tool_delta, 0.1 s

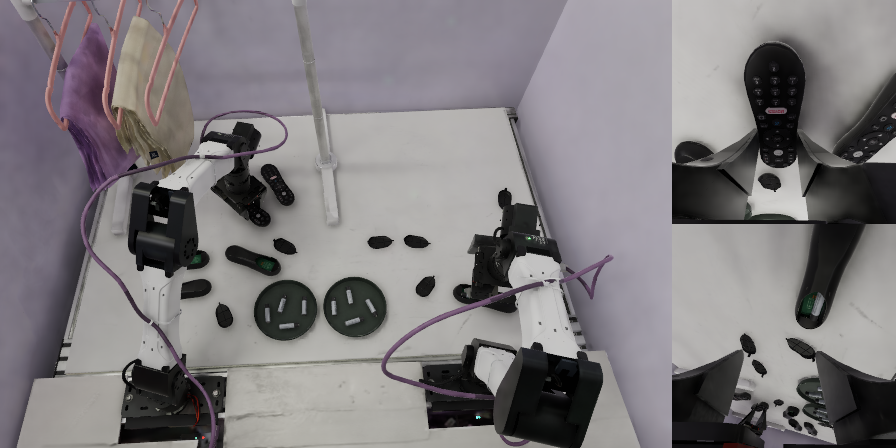R 285 876 390, 8 96 27, -15 28 -95, 79. L -226 944 594, -15 98 14, 64 -1 77, 40. Camera 967, -1 86 50, 100 1 0

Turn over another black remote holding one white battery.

R437464484530466492501 L503501485499500500486
